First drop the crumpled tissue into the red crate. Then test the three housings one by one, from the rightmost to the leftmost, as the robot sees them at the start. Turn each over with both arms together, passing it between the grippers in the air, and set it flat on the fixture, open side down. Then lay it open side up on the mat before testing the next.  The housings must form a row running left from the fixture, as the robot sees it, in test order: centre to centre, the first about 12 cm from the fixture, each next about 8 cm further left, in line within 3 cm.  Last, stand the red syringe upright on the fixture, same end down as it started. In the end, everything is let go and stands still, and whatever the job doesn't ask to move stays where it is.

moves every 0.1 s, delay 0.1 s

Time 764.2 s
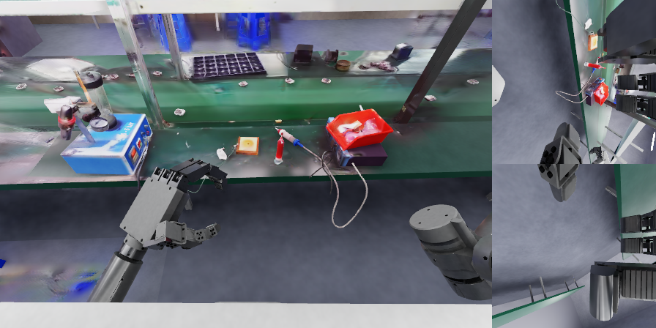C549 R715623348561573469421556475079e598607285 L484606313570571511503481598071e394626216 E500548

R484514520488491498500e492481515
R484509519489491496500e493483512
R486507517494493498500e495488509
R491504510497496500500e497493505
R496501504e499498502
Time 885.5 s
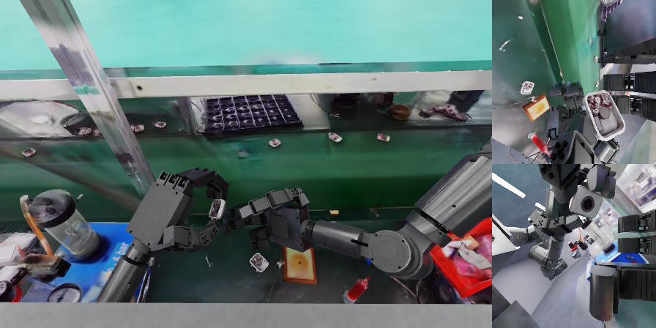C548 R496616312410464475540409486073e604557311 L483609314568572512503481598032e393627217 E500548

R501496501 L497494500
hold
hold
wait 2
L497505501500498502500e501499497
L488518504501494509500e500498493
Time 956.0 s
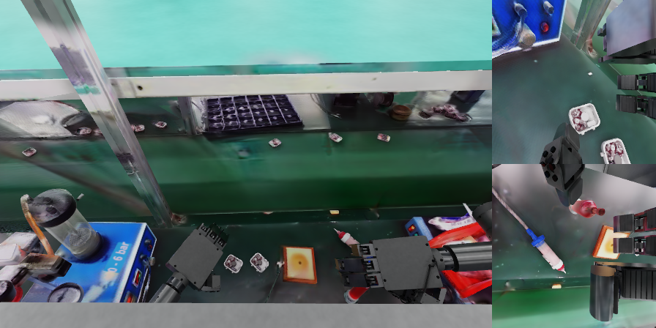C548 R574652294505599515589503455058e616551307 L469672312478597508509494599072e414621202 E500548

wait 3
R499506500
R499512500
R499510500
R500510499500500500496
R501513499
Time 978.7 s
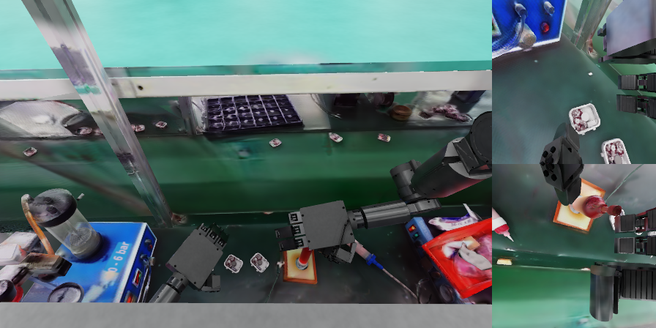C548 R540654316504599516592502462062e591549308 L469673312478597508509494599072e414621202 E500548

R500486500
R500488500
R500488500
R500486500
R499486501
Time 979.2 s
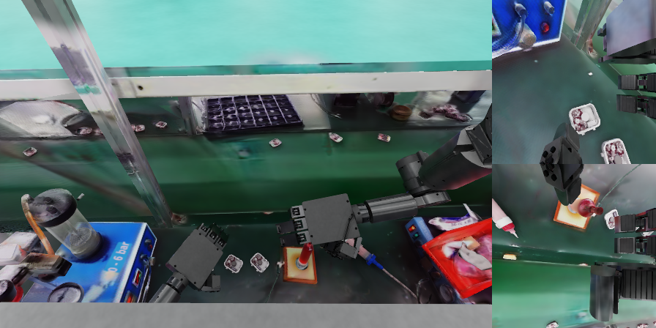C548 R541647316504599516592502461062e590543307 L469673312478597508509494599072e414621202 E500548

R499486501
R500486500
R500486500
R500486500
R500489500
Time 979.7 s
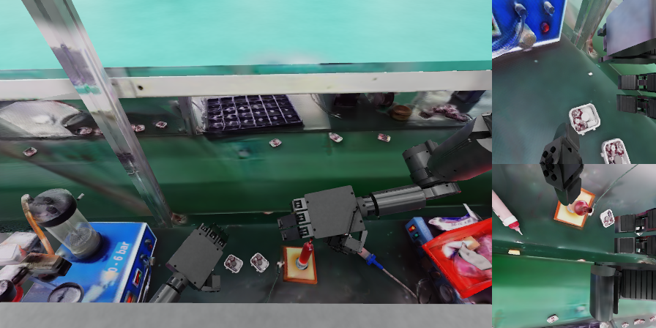C548 R541639316504599516592502461062e590536305 L469673312478597508509494599072e414621202 E500548

R500495500
hold
hold
hold
hold
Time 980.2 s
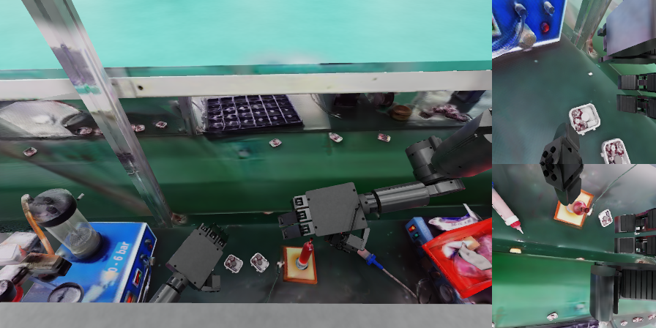C548 R541638316504599516592502462062e590534305 L469673312478597508509494599072e414621202 E500548

hold
hold
hold
hold
hold
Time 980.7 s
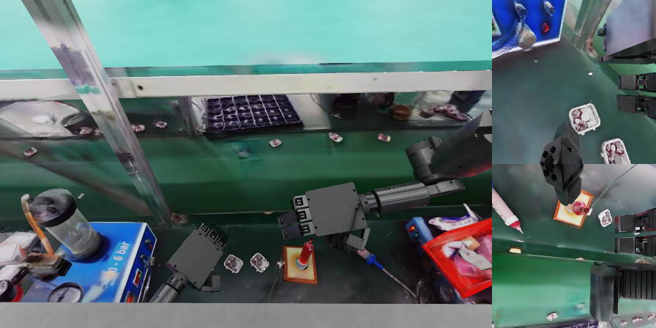C548 R541638316504599516592502462062e590534305 L469673312478597508509494599072e414621202 E500548

hold
hold
hold
hold
hold
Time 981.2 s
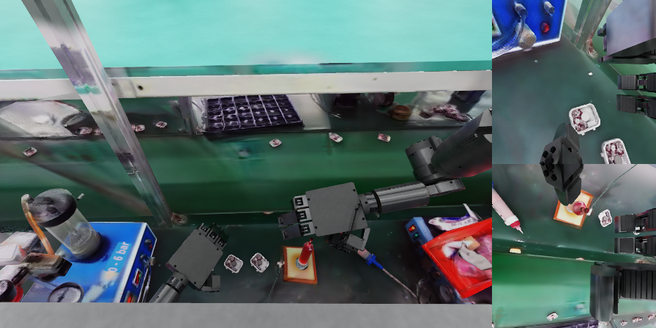C548 R541638316504599516592502462062e590534305 L469673312478597508509494599072e414621202 E500548

done
